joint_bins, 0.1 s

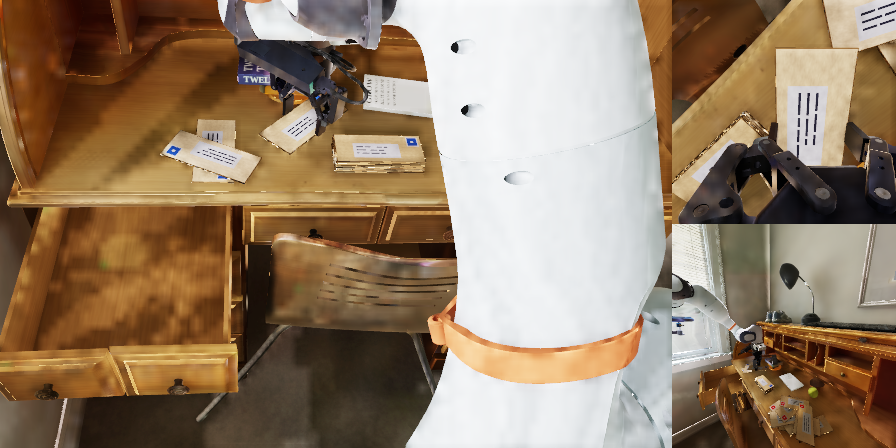R joints 14 39 -18 -103 16 138 42, 653 -30 70, 0 -1 -100, 83 56 -1, 69. Camera -70 233 713, 58 -29 -76, -32 -94 11

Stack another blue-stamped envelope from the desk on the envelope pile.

128 127 125 126 130 128 138 116
